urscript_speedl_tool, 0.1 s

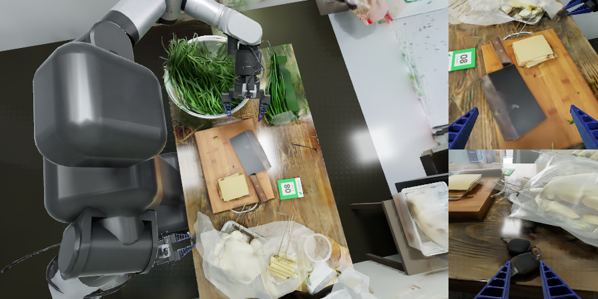R -122 1045 -118, 93 22 29, 29 0 -96, 33. L 73 855 318, -3 58 -81, -100 1 4, 103. Camera 1057, 0 97 23, 100 0 0

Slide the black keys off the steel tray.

speedl(in_tool([-0.007, 0.013, -0.028, 0.00, 0.00, 0.00]), a=5) # right
rq_move(201) # right
speedl(in_tool([0.000, 0.000, 0.000, 0.00, 0.00, 0.00]), a=5) # left
rq_move(0) # left
